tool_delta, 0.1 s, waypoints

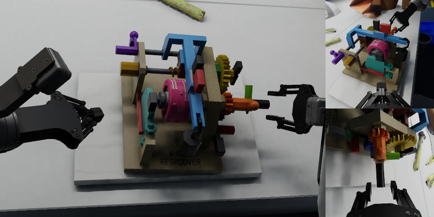R 337 642 489, -68 59 44, -5 -64 77, 38. L 11 582 387, 82 34 47, 49 0 -87, 0. Camera 750, 16 81 57, 98 -19 0

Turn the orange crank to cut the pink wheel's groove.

R499500518500500499501 L500500500499499501500
